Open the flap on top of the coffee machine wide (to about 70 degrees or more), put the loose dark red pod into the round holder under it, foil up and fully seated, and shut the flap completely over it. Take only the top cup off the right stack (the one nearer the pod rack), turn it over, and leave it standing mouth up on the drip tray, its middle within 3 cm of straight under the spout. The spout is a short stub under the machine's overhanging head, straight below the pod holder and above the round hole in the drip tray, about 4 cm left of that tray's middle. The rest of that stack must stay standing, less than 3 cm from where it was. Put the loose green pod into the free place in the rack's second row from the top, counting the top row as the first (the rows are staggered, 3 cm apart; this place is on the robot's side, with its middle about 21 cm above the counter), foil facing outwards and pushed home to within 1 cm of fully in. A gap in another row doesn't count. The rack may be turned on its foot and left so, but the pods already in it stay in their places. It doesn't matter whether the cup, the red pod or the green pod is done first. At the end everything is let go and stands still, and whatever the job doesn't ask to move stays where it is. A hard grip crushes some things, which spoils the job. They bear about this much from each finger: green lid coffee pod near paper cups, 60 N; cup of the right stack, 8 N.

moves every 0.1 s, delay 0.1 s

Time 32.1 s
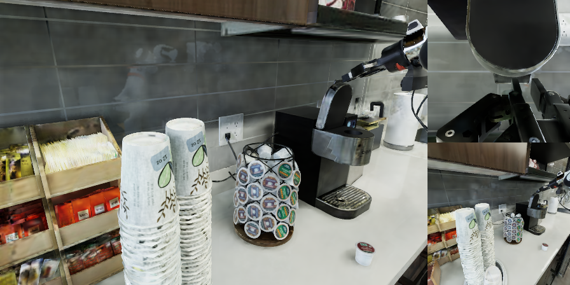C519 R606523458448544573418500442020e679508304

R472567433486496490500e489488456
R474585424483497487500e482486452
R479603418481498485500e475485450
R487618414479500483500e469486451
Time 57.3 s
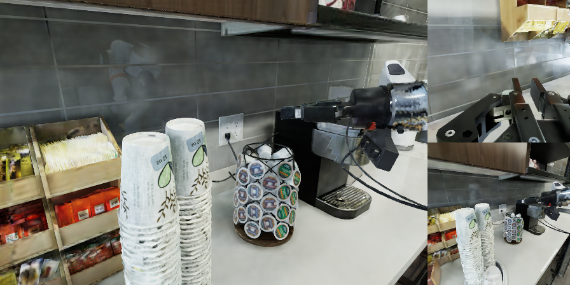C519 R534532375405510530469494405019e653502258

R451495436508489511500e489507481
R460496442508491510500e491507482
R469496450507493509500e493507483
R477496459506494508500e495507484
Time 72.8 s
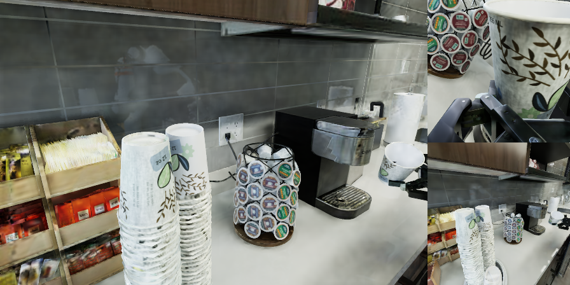C519 R628586420417511554542448575068e649497303

R517533528484506506500
R517536528483506507500
R518538527482507508500
R517533525485507507500
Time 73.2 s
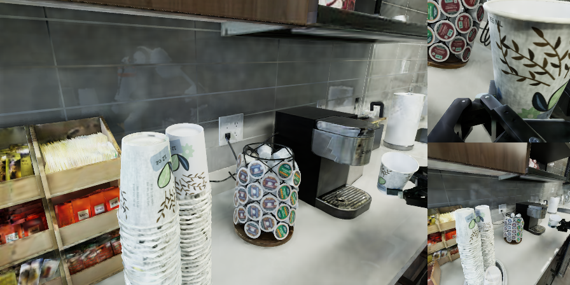C519 R632597425419516556548465580068e643500315

R515536524484507508500
R512539525483508509500
R509533523486507508500
R498531529487506507500
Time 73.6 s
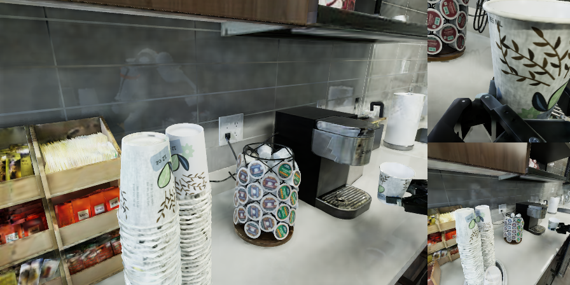C519 R636608429422520559556482581068e638505326

R488529535489505506500
R485523536491505506500
R477517538494503504500e490516522
R473512540496503502500e490513517
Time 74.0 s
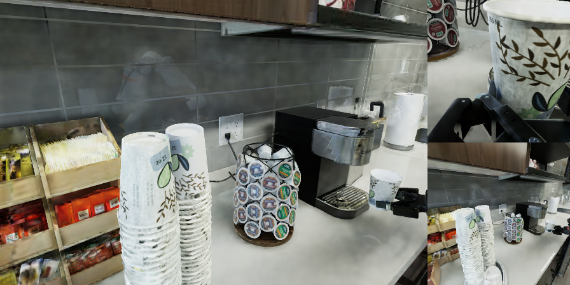C519 R632616434423522559560495580068e634510334

R473506539498503500500
R474503538
R477502535
R480503531
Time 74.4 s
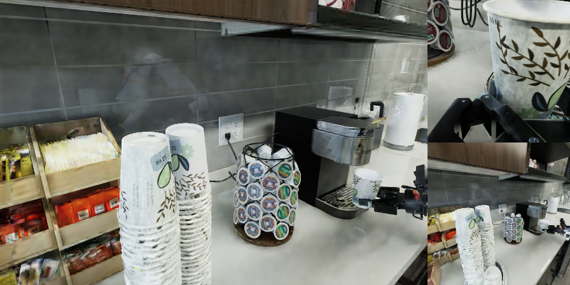C519 R624618442423522559560497580068e632512337

R483503528
R485504525
R489503522
R492505519
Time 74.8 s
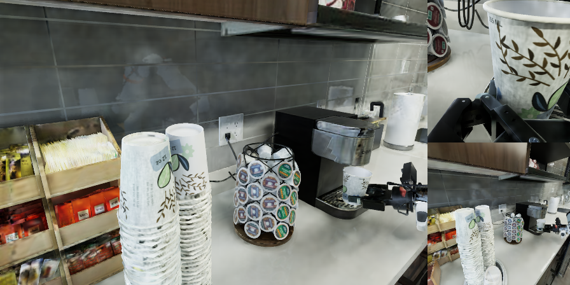C519 R618618447423522559560497580068e629513338

R494507518
R494508517
R494509517
R493509517
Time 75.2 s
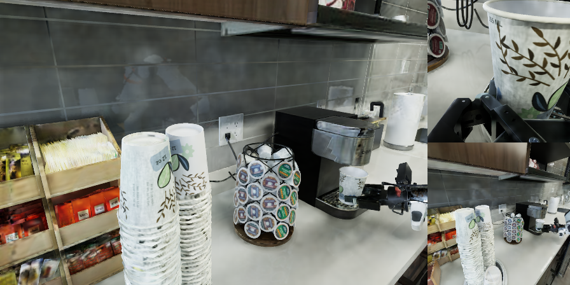C519 R616619449423522559560497580068e628515340

R494508516
R495505515
R497503514
R498502513
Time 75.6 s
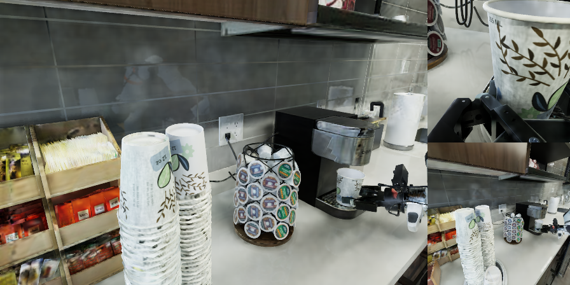C519 R615621450423523559560497580068e627516341

R499501512
R499501512
R498502510
R498502507
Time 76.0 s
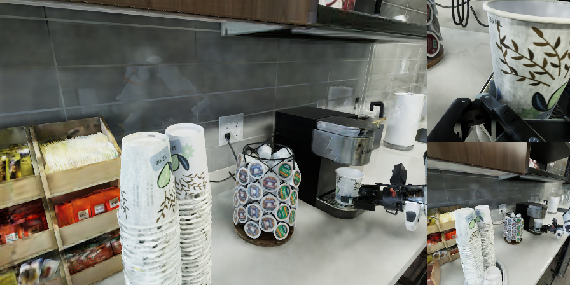C519 R615621452424523560561497579068e627516341

R499502503
hold
hold
hold
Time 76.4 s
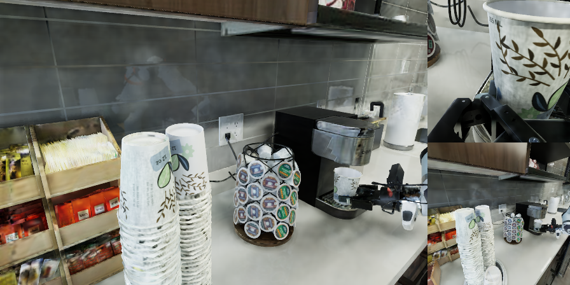C519 R614622453424523561562497578068e627517342

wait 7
R501499499500500500517
R501499499500500500517
R501499499500500500515
R501499499500500501506
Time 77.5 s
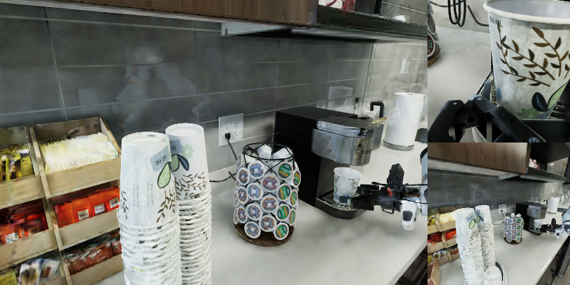C519 R614622453424523561562497578082e627517342

hold
hold
hold
R499499499
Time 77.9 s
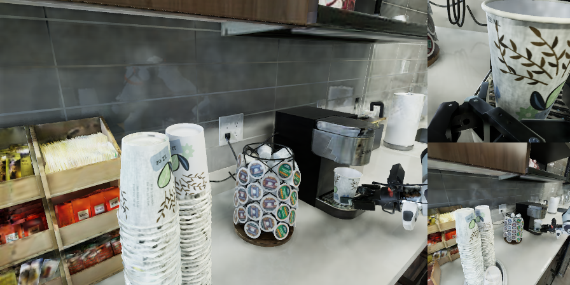C519 R615622453424523561562497578085e627517342

R499499499
R499499499
R499499499
R510498490
R522497480
R523498479
R529495473
R530492469
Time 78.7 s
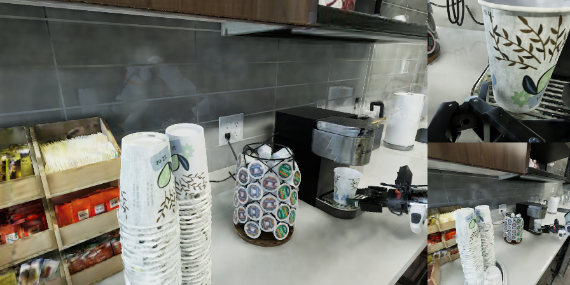C519 R620622450425523562563499578085e629517342

R523491472
R525480470502498498500
R526470468502498498500
R528457466503498498500
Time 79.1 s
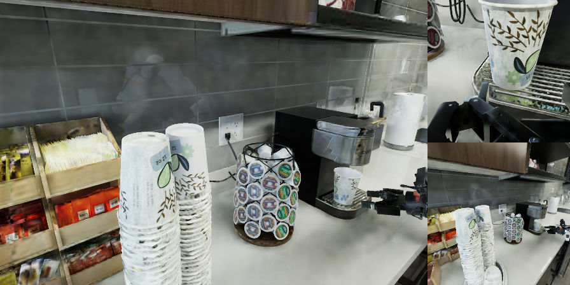C519 R629620444424523561563500578085e633514339

R530447465503499499500
R520457473
R509472481
R500488488
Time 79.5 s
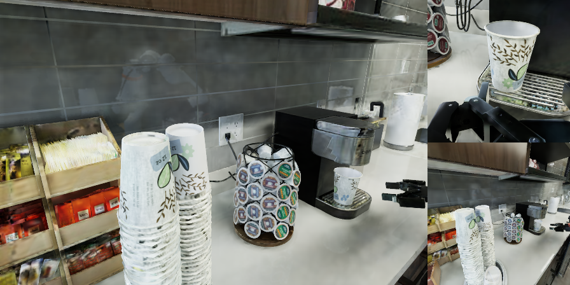C519 R638608437424522561562497578085e638507330

R496499493
R496504495
R497503497
R498502498
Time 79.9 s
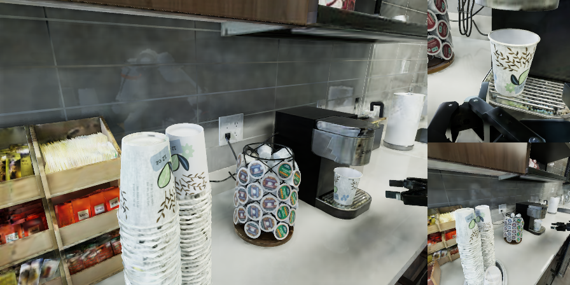C519 R638606435424521561562498578085e639505327

R499500499
hold
hold
hold
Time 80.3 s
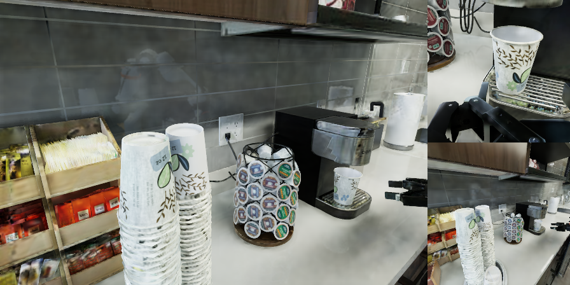C519 R638607434424523561562497578085e639505326

hold
hold
hold
hold
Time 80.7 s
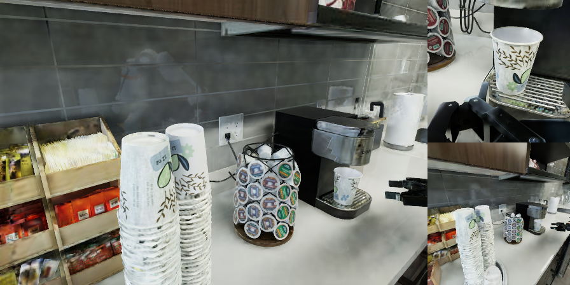C519 R638606434424523561562497578085e639505326

hold
hold
hold
hold
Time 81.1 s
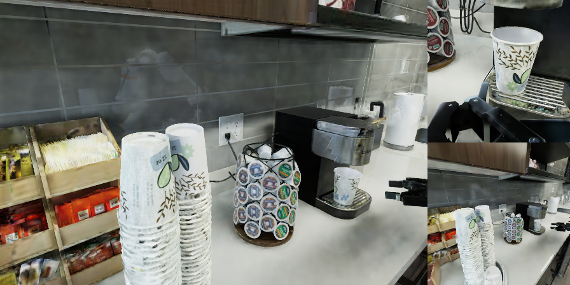C519 R638606434424523561562497578085e639505326

hold
hold
hold
hold
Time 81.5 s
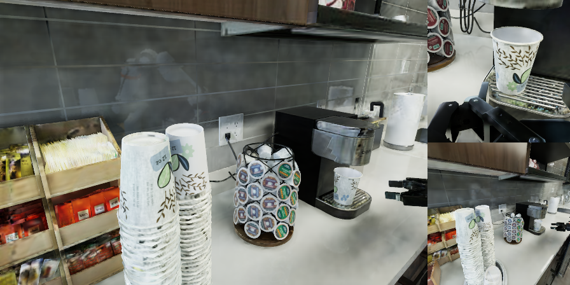C519 R638606434424523561562497578085e639505326

hold
hold
hold
hold
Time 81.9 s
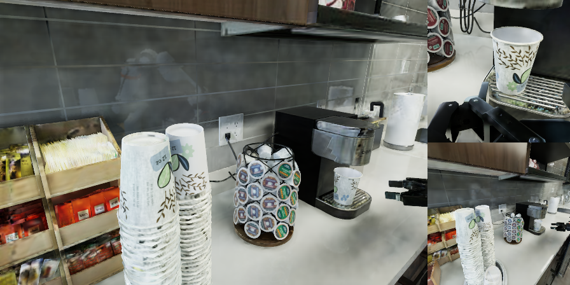C519 R638606434424523561562497578085e639505326

done
